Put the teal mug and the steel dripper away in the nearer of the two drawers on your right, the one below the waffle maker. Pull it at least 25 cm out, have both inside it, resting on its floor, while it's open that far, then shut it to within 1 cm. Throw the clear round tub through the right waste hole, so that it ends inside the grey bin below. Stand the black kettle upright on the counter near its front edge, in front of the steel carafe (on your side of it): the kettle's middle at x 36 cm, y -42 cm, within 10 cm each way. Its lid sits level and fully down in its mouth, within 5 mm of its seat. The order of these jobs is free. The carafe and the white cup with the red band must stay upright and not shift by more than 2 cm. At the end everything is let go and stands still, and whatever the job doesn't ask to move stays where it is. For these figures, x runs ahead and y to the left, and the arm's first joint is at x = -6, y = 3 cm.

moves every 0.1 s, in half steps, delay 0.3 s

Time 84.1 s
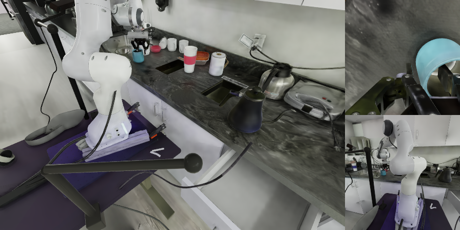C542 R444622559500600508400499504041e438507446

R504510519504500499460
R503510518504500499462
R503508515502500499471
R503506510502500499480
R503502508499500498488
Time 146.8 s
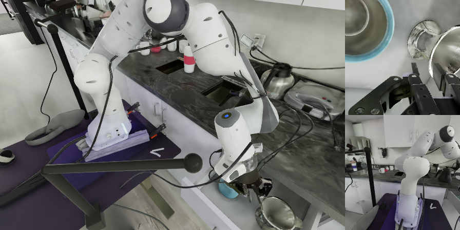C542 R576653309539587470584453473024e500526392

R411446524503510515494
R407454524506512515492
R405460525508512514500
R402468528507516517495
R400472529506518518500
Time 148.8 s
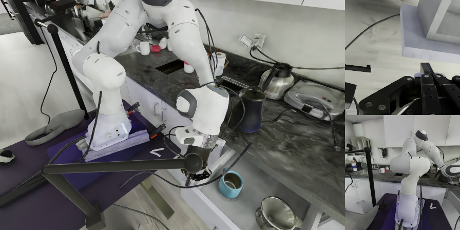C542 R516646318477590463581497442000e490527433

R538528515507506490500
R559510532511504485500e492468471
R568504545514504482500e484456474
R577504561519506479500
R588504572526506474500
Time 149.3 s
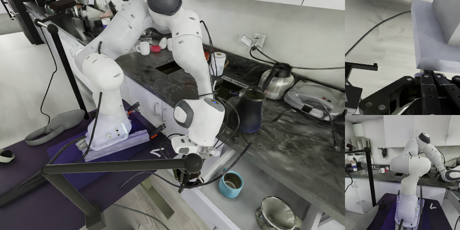C542 R511655317473590465580500440000e495531429

R595504582529506472500
R597504588534506471500
R595504589535506473500
R594502588536506472500
R591500587539506472500
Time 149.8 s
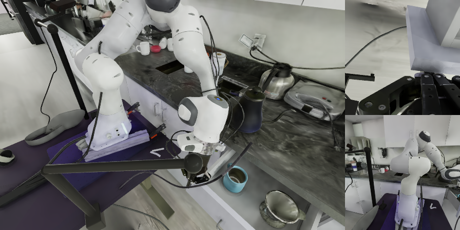C542 R520656323480593469580497440000e493528428

R589498584539504472500
R588496582542502473500
R588494582542502473500
R588494582542502473500
R589492581542500473500
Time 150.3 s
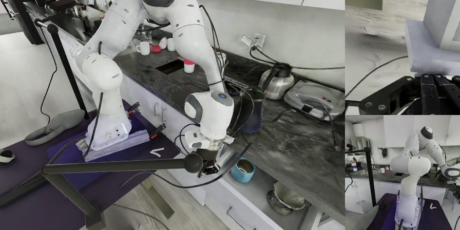C542 R532658335491598483578497438000e491521423

R588492580544500469500e486458414
R587492578546500465500e488462413
R583492576548500464500
R581486573548498461500
R580478568547498459500
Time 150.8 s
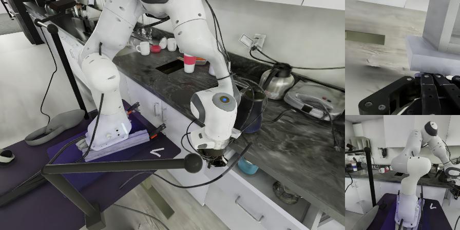C542 R544659346505600503577498437000e490516414

R581472565548498456500
R580468564548498456500
R574468560544498459500
R560466546533498467500
R555468539523498477500
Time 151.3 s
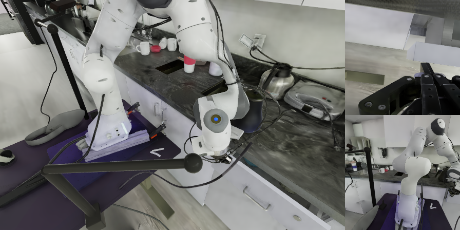C542 R555662357525593528577498437000e492515403

R549472534516498484500
R548474532511500487500
R541474527510500490500
R537476525509500491500
R534478520509500491500
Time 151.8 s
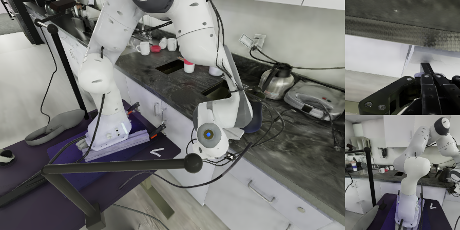C542 R561661363537583541578497437000e493516397

R534480520509502491500
R534480520509502491500
R535480522509500491500
R536480523509500491500
R536480523509500491500
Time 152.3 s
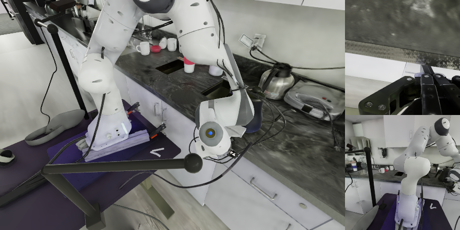C542 R564660366539582542578496437000e493516397

R536480523509500491500
R536480523510500493500
R535480525510500493500
R535478525510500493500
R535478525510500493500
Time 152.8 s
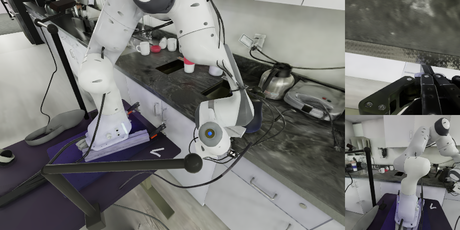C542 R564660366539582542578496437000e493516397

R535478525510500493500
R535478525510500493500
R513468505498500501514
R491458484490498510508
R490458483488498511505
R477448475483500517512
R464444469481502521515
R455442471477504523529
R452440478477504523521
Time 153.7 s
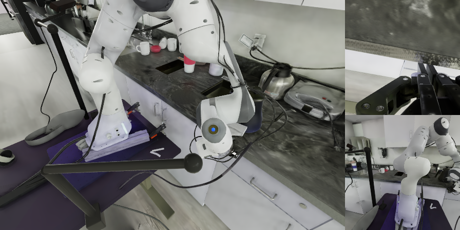C542 R564659364535585539579495439009e492515399

R454440484477504523534
R456442487479504522528
R459446487479506519535
R459448487481506518527
R459450487481506518534
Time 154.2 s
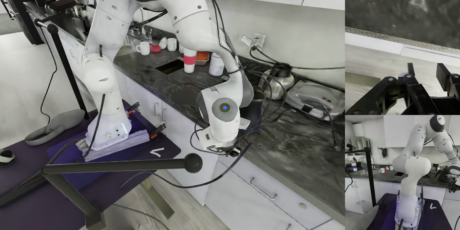C542 R559653359522594525581497441041e487510403

R460452489483506517525
R470460492488506511517
R478470496495506506508
R483478497500506503500
R485482496
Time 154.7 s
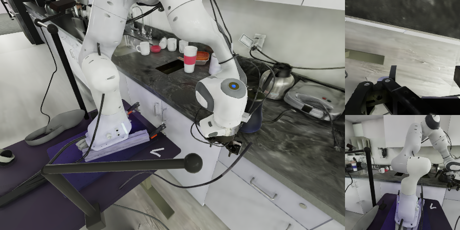C542 R554647357511599512581498441083e481507409

R488482496
R489482498
R491484501
R493486505
R496492505
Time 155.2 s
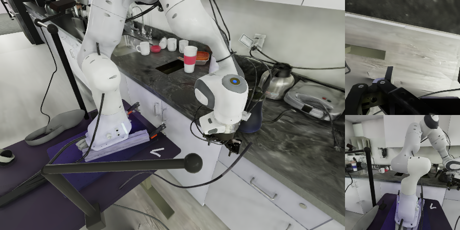C542 R553645356508599509580499440087e480506410

R500496503
hold
R500504497
R500504497
R502504496
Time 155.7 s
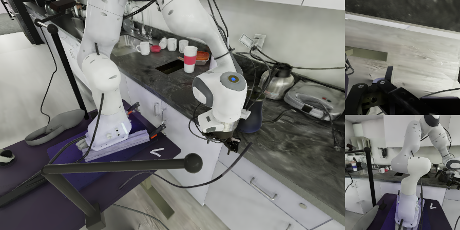C542 R552643357509599511579499439087e477503408

R502504496
R502504496
R502504496
R502504496
R502504496
R502504496
R502504496
R503502498
R503500498
R504498499
R504498499
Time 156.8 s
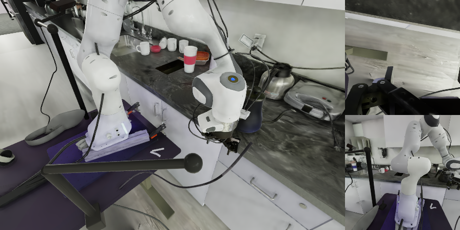C542 R551643356509599510579499439087e477504408

hold
hold
hold
hold
hold
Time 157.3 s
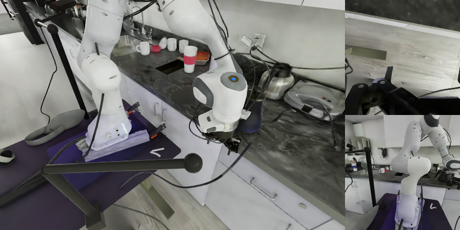C542 R552643356509599510579499439087e477504408

hold
hold
hold
hold
hold
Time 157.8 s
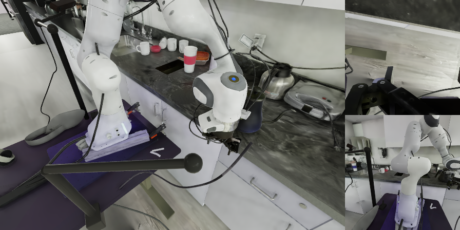C542 R552643356509599510580499439087e477504408

hold
hold
hold
hold
hold
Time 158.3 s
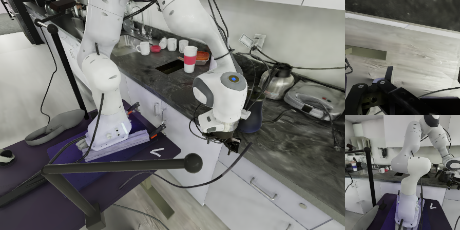C542 R552643356509599510580499439087e477504408

done
